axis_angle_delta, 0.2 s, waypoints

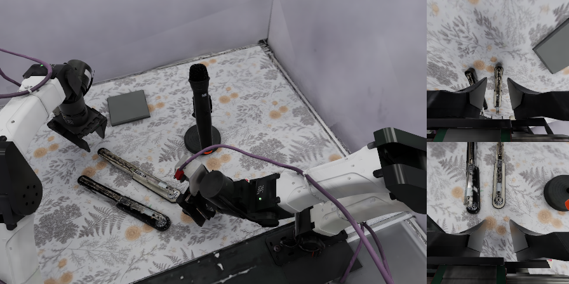R 179 -61 50, 64 54 -54, 65 -76 1, 56. L 431 148 84, 22 19 -96, 65 -76 0, 52. Camera -124 -19 729, 55 -19 -82, -34 -94 -1

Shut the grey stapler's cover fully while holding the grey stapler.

right position: 0.7 0.6 0.2; rotation: 0.68 -0.73 -0.06 8.0; gripper: 5.6
left position: -0.2 0.0 -0.2; rotation: 0.20 0.95 -0.24 0.5; gripper: 5.2
